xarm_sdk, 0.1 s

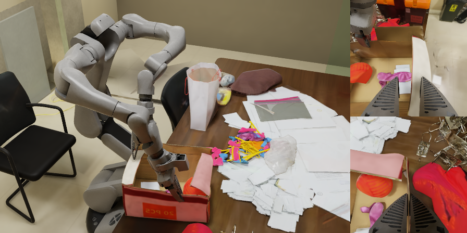R 550 -443 136, 36 9 -93, 25 -97 0, 4. L 333 -330 199, 12 -50 -86, -97 -25 1, 56. Camera 902 -1456 1265, -29 77 -56, 94 35 0
right.set_servo_cartesian([549.9, -442.8, 136.3, 179.8, -21.7, 14.7])
right.set_gripper_position(29)
left.set_servo_cartesian([333.2, -330.3, 198.8, 179.4, -30.7, -75.5])
left.set_gripper_position(396)

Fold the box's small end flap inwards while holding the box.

right.set_servo_cartesian([549.9, -442.8, 136.3, 179.7, -21.7, 14.7])
right.set_gripper_position(9)
left.set_servo_cartesian([333.3, -327.3, 214.8, 179.6, -30.8, -75.6])
left.set_gripper_position(400)
